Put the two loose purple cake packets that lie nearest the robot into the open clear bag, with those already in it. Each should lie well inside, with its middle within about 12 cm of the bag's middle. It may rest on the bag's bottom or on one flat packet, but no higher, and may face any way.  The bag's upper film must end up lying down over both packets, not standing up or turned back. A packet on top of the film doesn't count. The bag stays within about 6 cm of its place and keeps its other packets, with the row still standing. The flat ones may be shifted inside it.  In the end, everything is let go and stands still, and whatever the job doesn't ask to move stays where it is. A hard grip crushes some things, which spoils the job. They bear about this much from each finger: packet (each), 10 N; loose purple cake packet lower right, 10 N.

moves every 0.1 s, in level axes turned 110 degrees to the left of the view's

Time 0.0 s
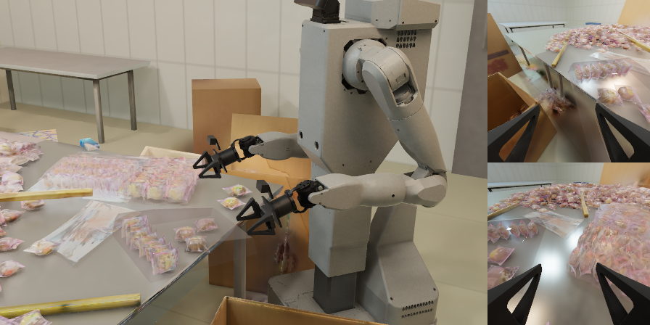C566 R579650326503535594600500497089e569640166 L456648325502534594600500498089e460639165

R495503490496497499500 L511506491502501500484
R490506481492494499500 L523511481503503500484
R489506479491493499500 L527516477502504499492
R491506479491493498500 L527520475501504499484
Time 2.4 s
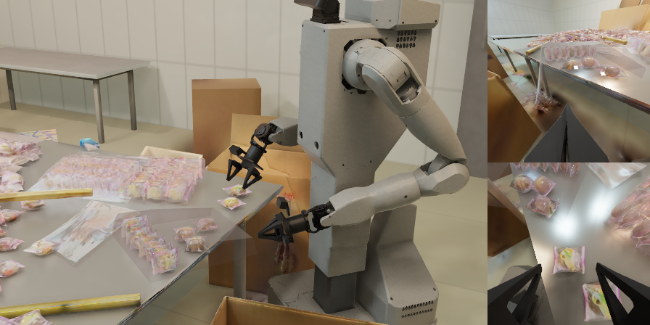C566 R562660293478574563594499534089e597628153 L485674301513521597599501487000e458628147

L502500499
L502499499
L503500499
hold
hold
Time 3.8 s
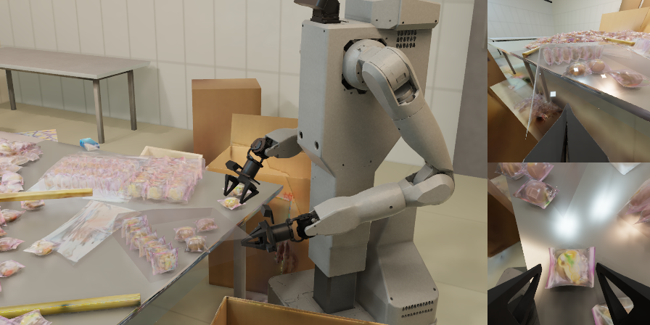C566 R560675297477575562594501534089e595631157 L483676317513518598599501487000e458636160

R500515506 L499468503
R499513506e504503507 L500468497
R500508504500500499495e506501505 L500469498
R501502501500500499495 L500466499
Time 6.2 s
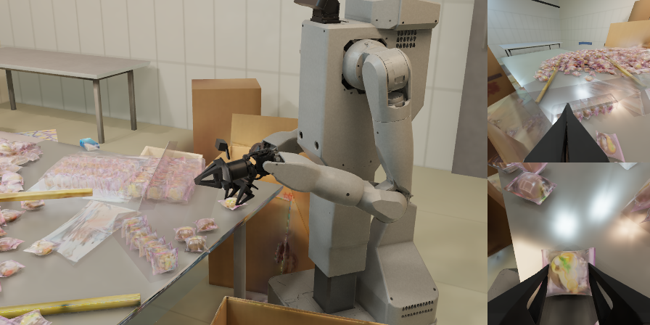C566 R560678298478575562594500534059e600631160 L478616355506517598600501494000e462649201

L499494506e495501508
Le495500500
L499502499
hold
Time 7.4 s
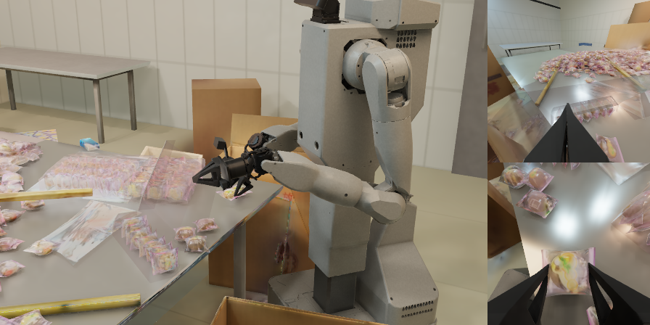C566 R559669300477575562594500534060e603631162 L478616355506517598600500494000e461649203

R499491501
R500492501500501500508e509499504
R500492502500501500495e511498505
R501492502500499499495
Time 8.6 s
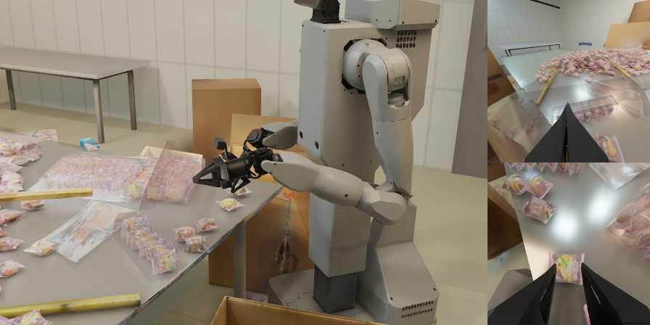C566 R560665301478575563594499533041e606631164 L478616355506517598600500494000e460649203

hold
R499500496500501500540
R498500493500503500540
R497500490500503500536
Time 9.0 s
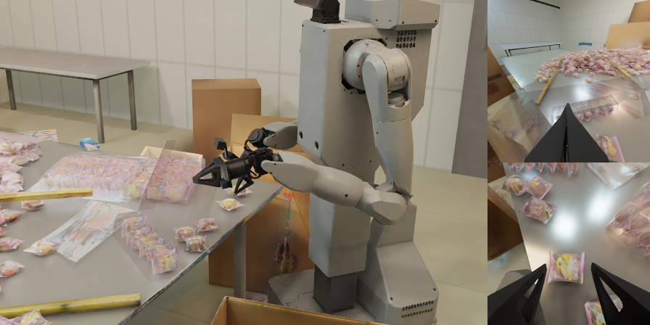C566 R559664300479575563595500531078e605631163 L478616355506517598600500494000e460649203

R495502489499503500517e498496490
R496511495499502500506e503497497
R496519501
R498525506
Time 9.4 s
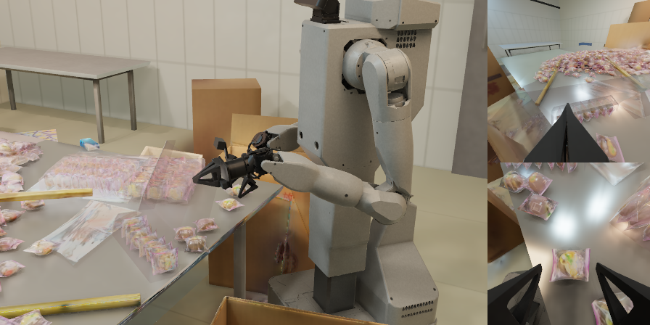C566 R558669298481575564596500529089e604631162 L478616355506517598600500494000e460649203

R498530507
R498525507
R499520507e509502510
R500511504501500499495e509500508
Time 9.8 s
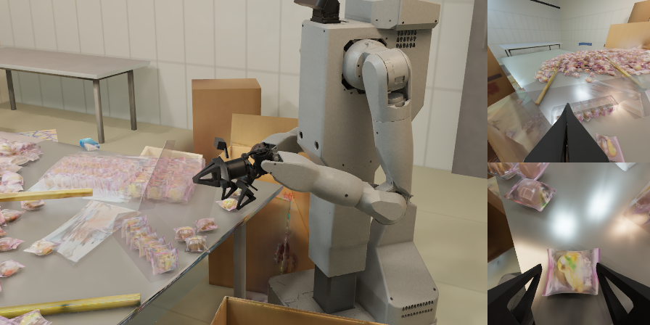C566 R556678301480575563596500529088e605632164 L478616355506517598600500494000e460649203

R501503502500500499495
R503500501500501500495
R500500500500500500495
R500500500500500500495
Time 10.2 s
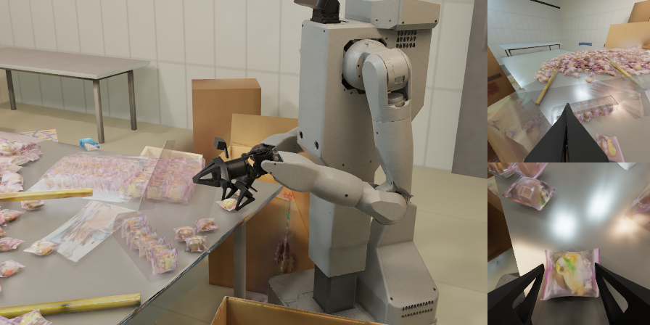C566 R557679301481575563596500529080e606632165 L478616355506517598600500494000e460649203

R501500500500500500495
R501500500500500500495
R501500500500500500495
R500500500500500500495
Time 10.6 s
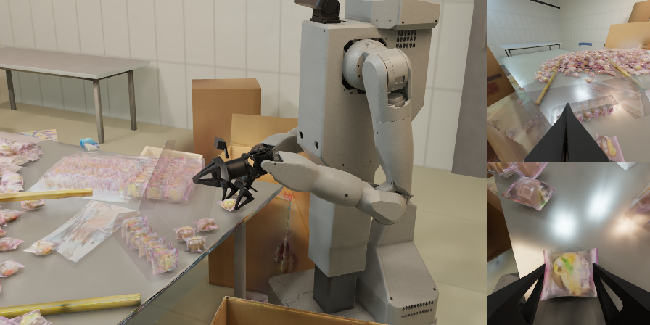C566 R557679301481575563596500529073e606632165 L478616355506517598600500494000e460649203

R500500500500500500495
R500500500500500500495
R500500500500500500495
R500500500500500500495
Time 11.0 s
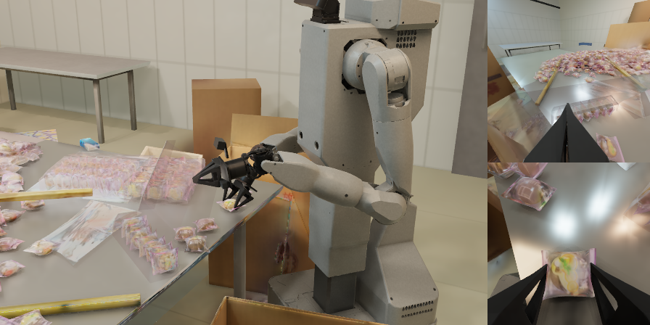C566 R557679301481575563596500529065e606632165 L478616355506517598600500494000e460649203

R500500500500500500495
R500500500500500500495
R500500500500500500495
R500500500500500500495
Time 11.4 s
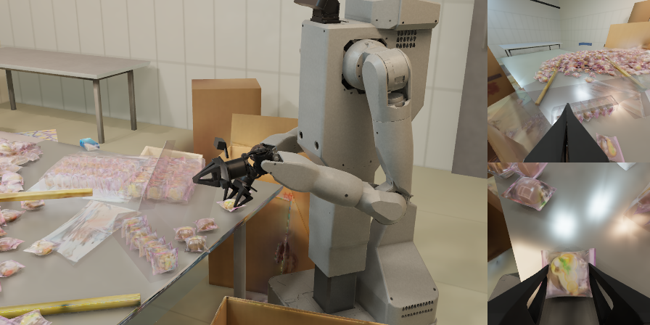C566 R557679301481575563596500529059e606632165 L478616355506517598600500494000e460649203

R500500500500500500495
R500500500500500500495
R500500500500500500495
R500486502500500500508
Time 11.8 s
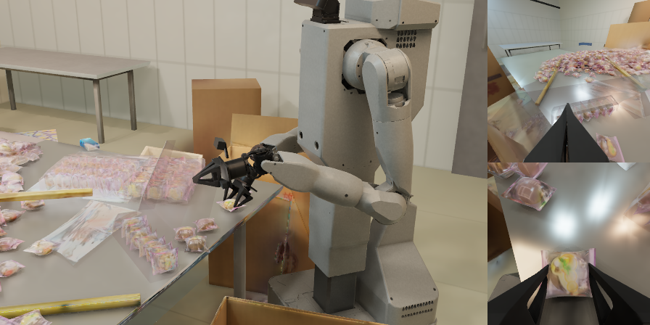C566 R557678301481575563596500529059e606632166 L478616355506517598600500494000e460649203

R499472504
R498462506
R497461508e507502511
R498477505e509501509
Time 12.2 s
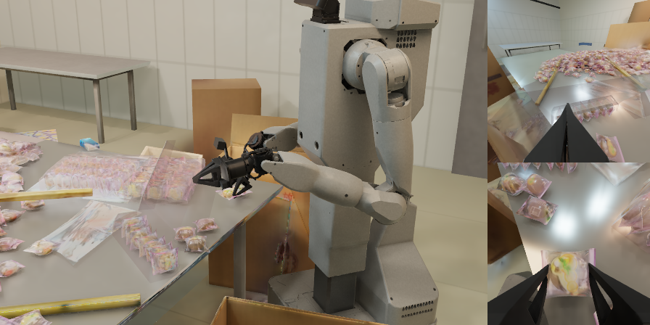C566 R556666303481575563596501528059e606633167 L478616355506517598600500494000e460649203

R499491503
hold
R499502499
R499501499
hold
R495500514500499500500
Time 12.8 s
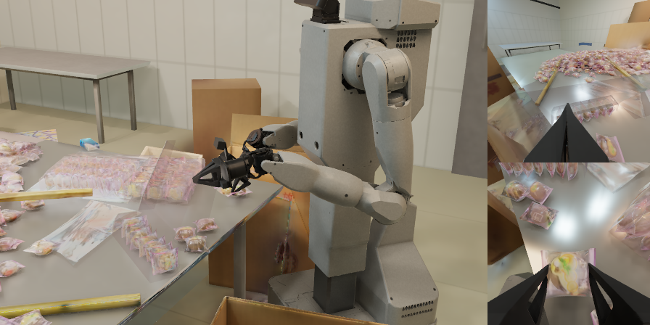C566 R556664303480575563596500529059e608633170 L478616355506517598600500494000e460649203

R490500528501498500500
R490497536502498500500
R491493539503498500500e510511545
R491495539502497500500e514508547
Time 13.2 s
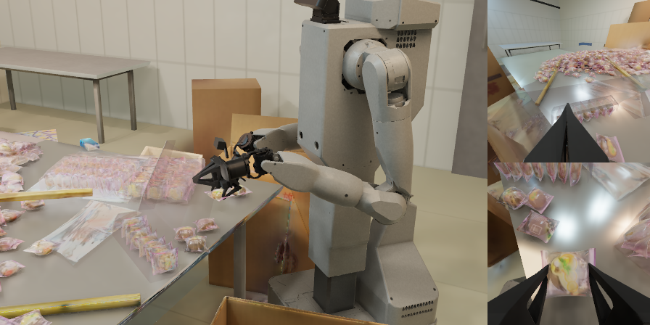C566 R551665315478575563595501532059e607638183 L478616355506517598600500494000e460649203

R490495536502496500500
R496495539502498499500
R492496538502498500500
R489496534501497501500
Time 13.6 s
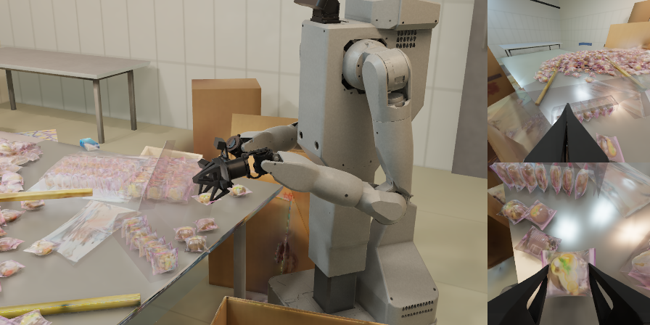C566 R547665328475574563593500536059e610640199 L478616355506517598600500494000e460649203

R492496536502498500500e507500542
R489497537502497500500e508498544
R489497535501497500500
R490497536
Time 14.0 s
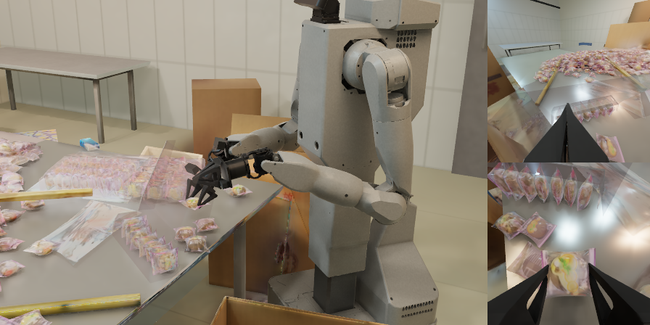C566 R543665341473573563592499539059e611640214 L478616355506517598600500494000e460649203

R485499536e495499539
R481501531e498497537
R482500531
R488499537
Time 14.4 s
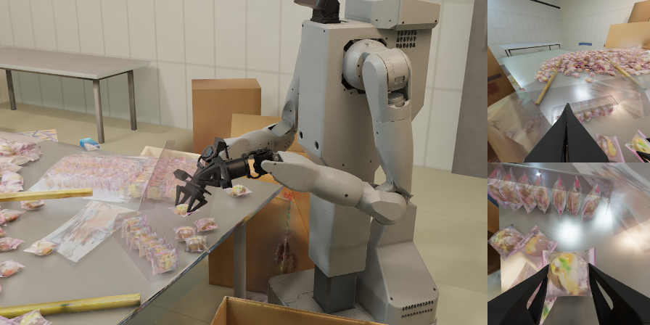C566 R536668352473574562592500540059e608640227 L478616355506517598600500494000e460649203

R484502533
R478502530e493494535
R481503528e498492534
R487500527
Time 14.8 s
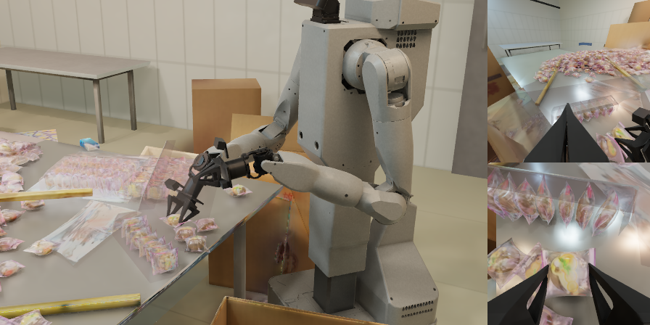C566 R527671361471574561591501541059e604639238 L478616355506517598600500494000e460649203

R499496525
R497502516
R495508509e506493513
R495510505e510492513
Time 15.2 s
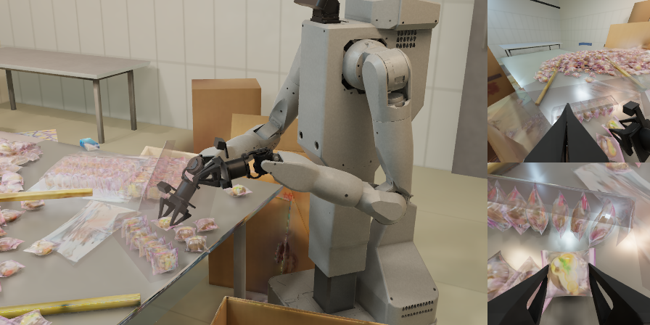C566 R525673367473573563592500540059e603638244 L478616355506517598600500494000e460649203

R499507506
R505503510
R501505505
R500505502e509494507
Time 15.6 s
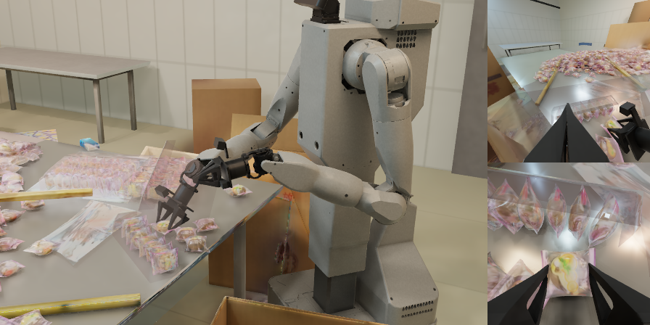C566 R526676369474573563592499539059e604636247 L478616355506517598600500494000e460649203

R499506501e511493508
R501503503
R504501504500500500524
R502500502501500501524
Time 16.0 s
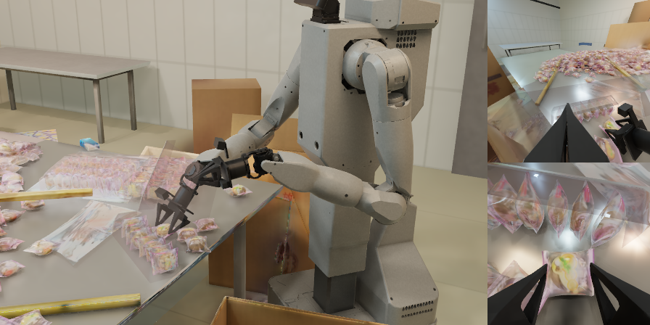C566 R526677370473572564592499539074e606635249 L478616355506517598600500494000e460649203

R501499501501500501514
hold
hold
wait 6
R504486490
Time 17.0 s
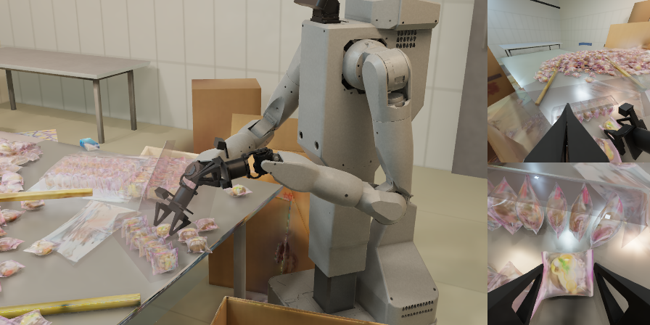C566 R526677369473572564592499540082e607634248 L478616355506517598600500494000e460649203

R508473480
R514474473
R518481472e532491485
R517490475e532488489
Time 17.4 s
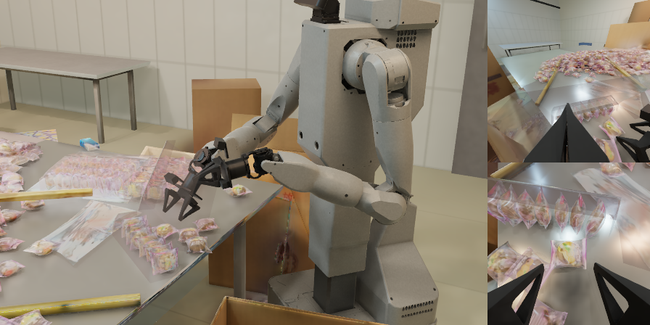C566 R530667359472572563592501540082e615633242 L478616355506517598600500494000e460649203

R520492476499500499506
R523491475500501499506
R520492471e533485482
R520495469e536481483
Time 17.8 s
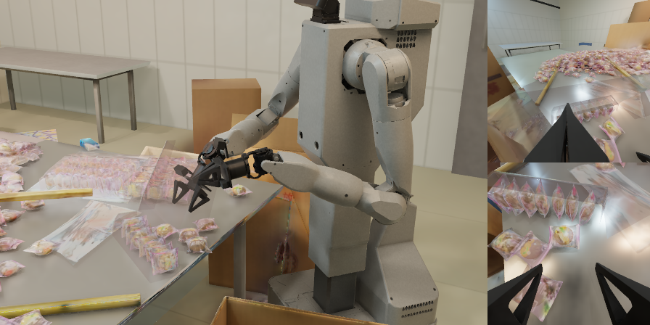C566 R538664348472572563592501540087e627628235 L478616355506517598600500494000e460649203

R523495469
R526493474
R522497470
R522500468e532476481
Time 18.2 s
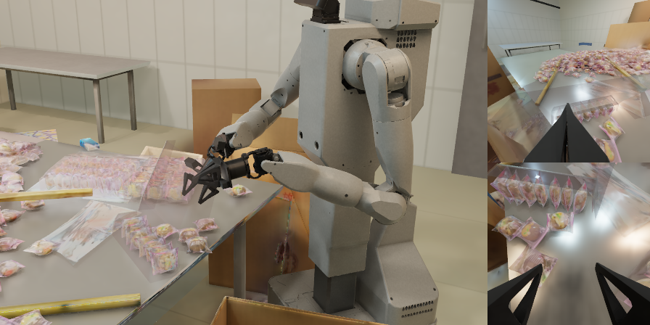C566 R546662338473572564592500539087e639621227 L478616355506517598600500494000e460649203

R521501469e531474483
R524500471
R525499472500501499500
R521502469
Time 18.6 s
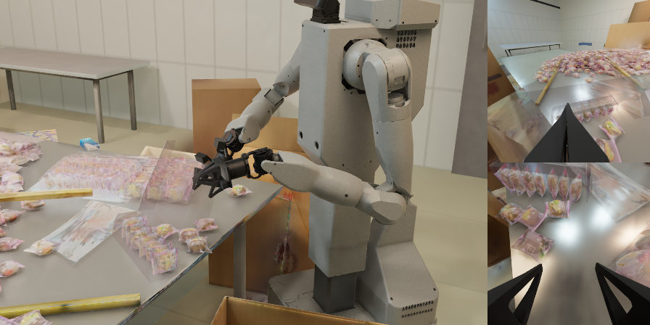C566 R555661326473572564592500539087e650611219 L478616355506517598600500494000e460649203

R521503467
R523502468499501499500
R523501470
R522502469
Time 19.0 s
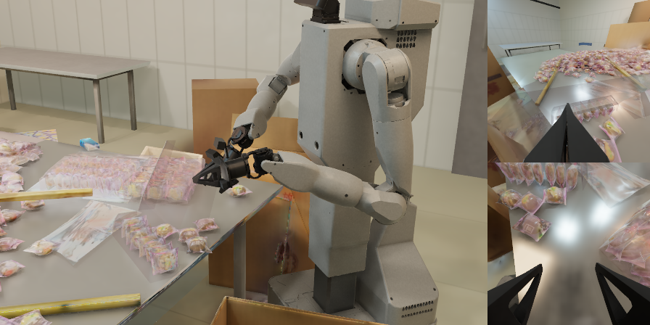C566 R563662314474573563592500538087e659600212 L478616355506517598600500494000e460649203

R522502468498500499500
R522502469
R523501469
R522500468
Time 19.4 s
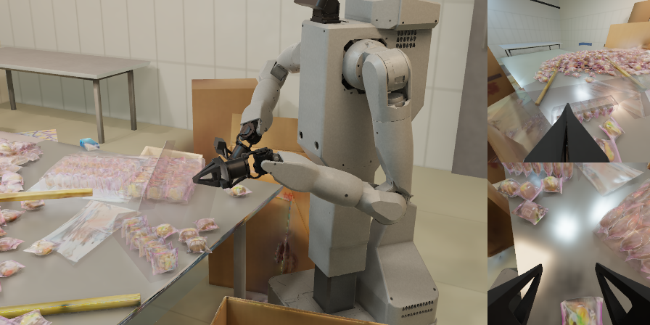C566 R571662302474573563593500538087e667584208 L478616355506517598600500494000e460649203

R521502468
R522502469
R522501469498500499500
R520502470
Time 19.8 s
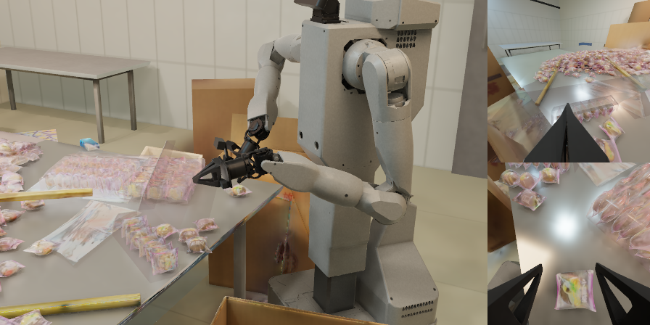C566 R579661291475574563593500538087e673567208 L478616355506517598600500494000e460649203

R513502480
R511501484
R509499485
R510500485
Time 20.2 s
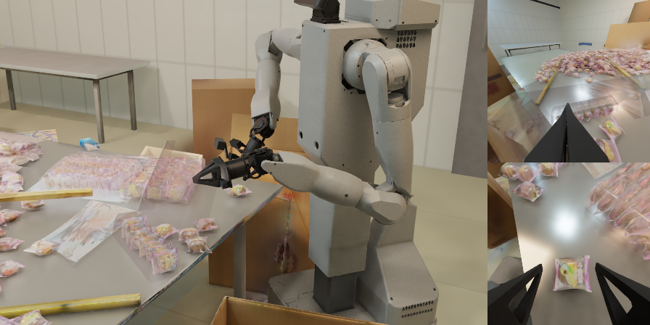C566 R584662284475574562593500538087e675557210 L478616355506517598600500494000e460649203

R509501488
R506500491
R504499492
R504500493
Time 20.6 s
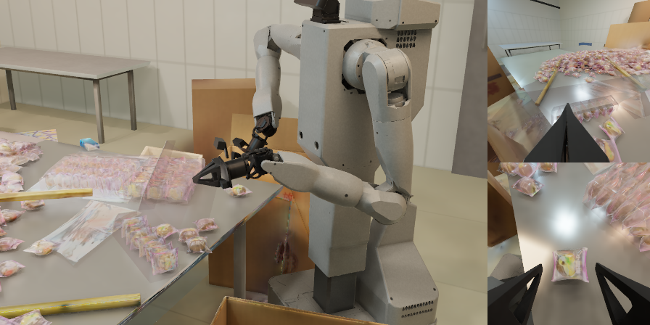C566 R586662281475575562593500537087e675552211 L478616355506517598600500494000e460649203

R504500493500500499500
R504500494
R503499494
R502499497
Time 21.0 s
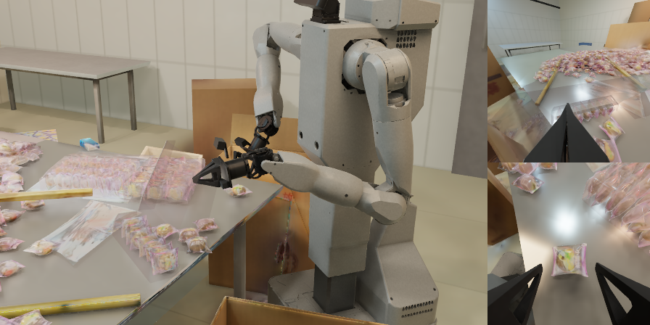C566 R588662278475575561593500538087e675549212 L478616355506517598600500494000e460649203

hold
hold
hold
R497513505
R494526510500498500500
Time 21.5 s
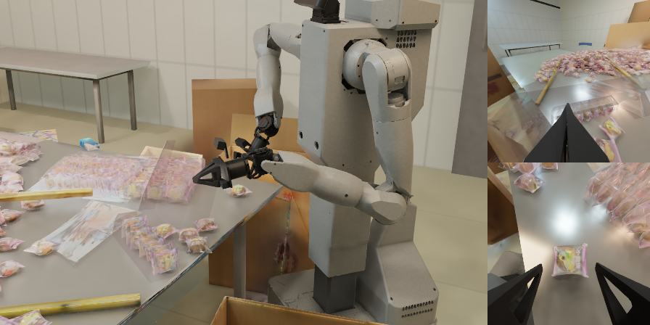C566 R587664279474575561592500539087e675552211 L478616355506517598600500494000e460649203

R492534512500498501500
R493533513500498501500
R494525513
R497521511
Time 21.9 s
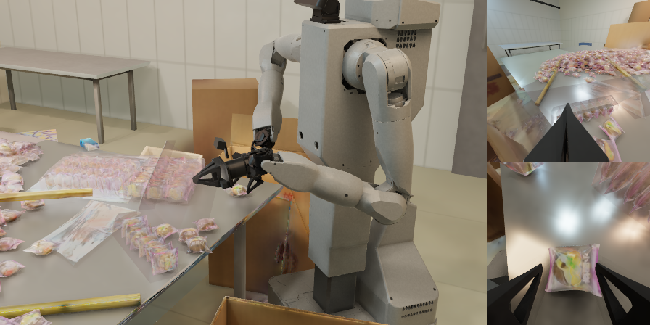C566 R584677282472575560591501541087e672568205 L478616355506517598600500494000e460649203

R498511507501500500495
R499503503500500500495
R501500502500500500495
R501500502500500500495
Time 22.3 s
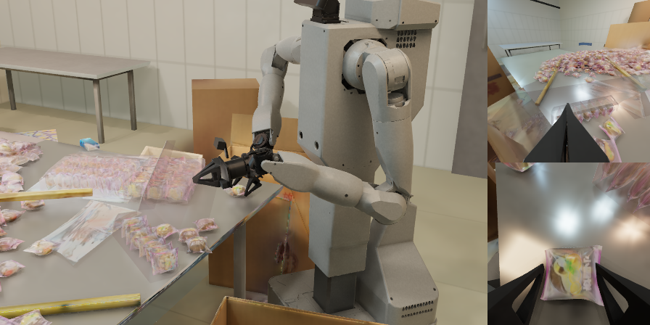C566 R584679283473575560591500541080e671572204 L478616355506517598600500494000e460649203

R500500501500500500495
R500499501500500500495
R500500501500500500495
R500500501500500500495
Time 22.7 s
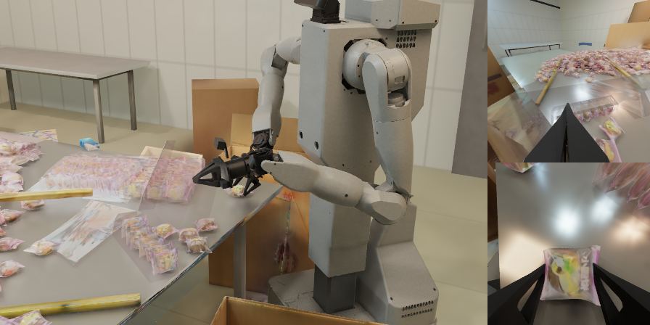C566 R584679284473575560591500541072e671572204 L478616355506517598600500494000e460649203

R500500500500500500495
R500500500500500500495
R500500500500500500495
R500500500500500500495
